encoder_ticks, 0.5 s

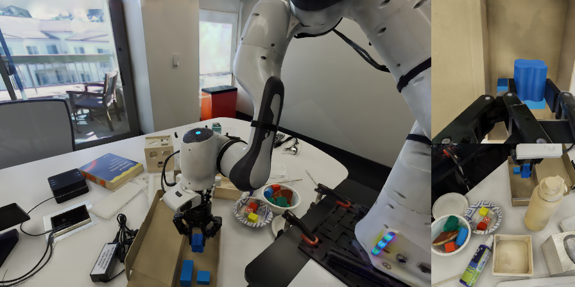R joints 4 44 24 -130 -62 163 -54, 367 296 90, -1 3 -100, -71 -71 -1, 36. Camera 22 541 631, 67 -59 -46, -65 -76 2
2089,2553,2320,568,1343,3904,1436,36

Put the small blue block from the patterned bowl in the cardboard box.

2148,2619,2261,628,1312,3915,1465,0
